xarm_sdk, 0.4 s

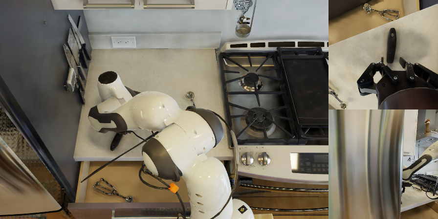R 495 327 31, -2 -1 -100, 36 93 -2, 61. Camera -224 158 1245, 56 -2 -83, -4 -100 0
arm.set_servo_cartesian([495.3, 327.3, 31.3, -179.1, -1.0, 158.9])
arm.set_gripper_position(587)

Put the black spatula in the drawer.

arm.set_servo_cartesian([494.9, 326.2, 16.4, -179.9, 0.0, 158.9])
